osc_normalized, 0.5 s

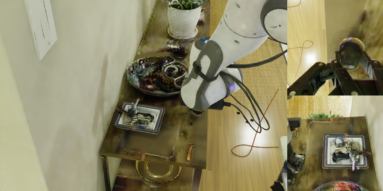R 404 -424 31, -1 -30 -95, 100 -1 -1, 40. Camera 448 501 803, 13 -77 -62, -99 -17 0

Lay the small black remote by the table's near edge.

[0.014, 0.000, -0.050, 0.000, 0.000, 0.000, 1.00]
